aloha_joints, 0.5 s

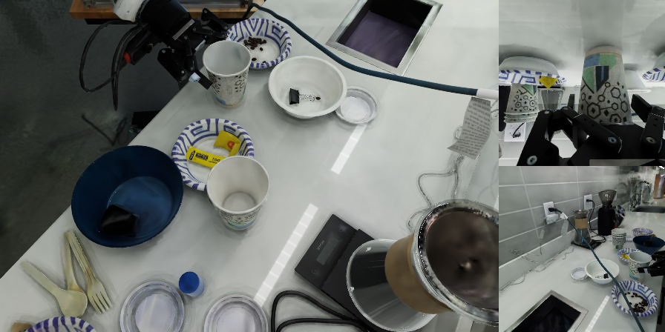R joints -12 7 19 -144 112 135 -152, 517 196 76, 48 75 -46, -84 54 0, 87. Camera 959 240 540, -46 1 -89, 1 100 0
[-0.204, 0.129, 0.331, -2.522, 1.961, 2.352, -2.649, 0.99]

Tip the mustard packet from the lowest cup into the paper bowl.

[-0.204, 0.121, 0.335, -2.527, 1.968, 2.362, -2.645, 0.99]
